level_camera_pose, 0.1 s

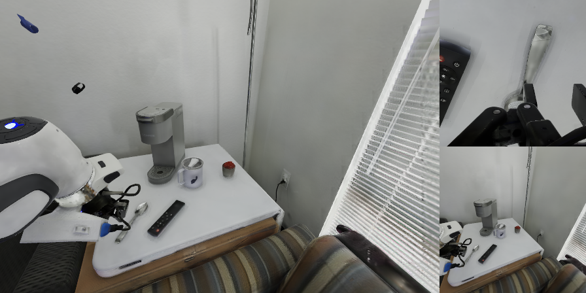R -286 413 357, -1 93 37, -100 0 -2, 37. Camera 500, 2 45 89, 100 -3 0
R428603339499593537400500498037

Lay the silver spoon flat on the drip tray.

R429609339499593537400500498037
